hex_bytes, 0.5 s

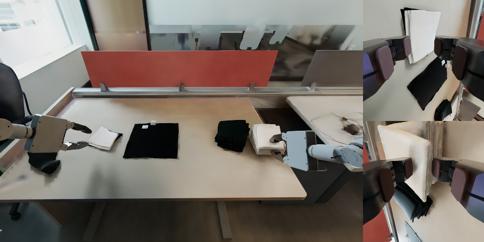R 496 678 657, 1 68 73, -2 73 -68, 45. L -525 652 704, 25 71 66, 24 -71 66, 57. Base. Camera 766, 0 61 79, 100 0 0

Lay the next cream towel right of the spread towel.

80A7A273D903800817D8E8A070D4A98068157E65B1803800811
